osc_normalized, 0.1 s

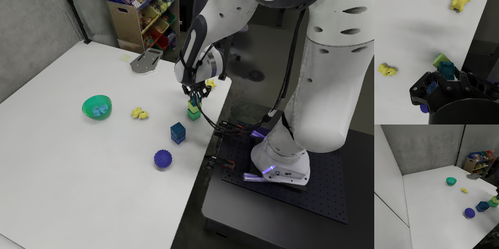R 382 -209 136, -2 1 -100, -99 -13 2, 47. Camera 216 395 838, 18 -52 -83, -94 -34 1

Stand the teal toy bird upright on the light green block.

[0.001, 0.002, 0.003, 0.000, 0.000, 0.000, 0.14]
